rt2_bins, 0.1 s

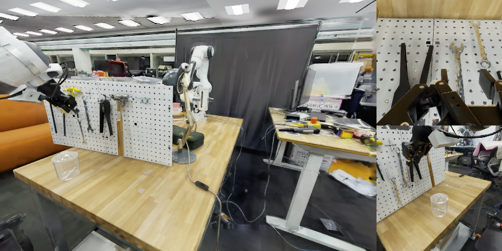R 493 357 279, 56 15 -82, -27 96 0, 45. Camera 151 -462 459, 83 46 -32, 50 -87 4

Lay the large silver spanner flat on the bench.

0 128 128 128 128 128 128 123
